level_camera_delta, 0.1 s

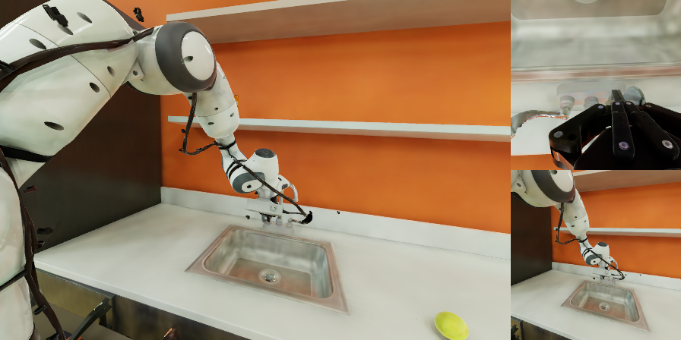R 78 338 792, 13 88 47, -96 -1 28, 0. Camera 423, 1 15 99, 100 -5 0

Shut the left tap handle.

R463501489496502500500
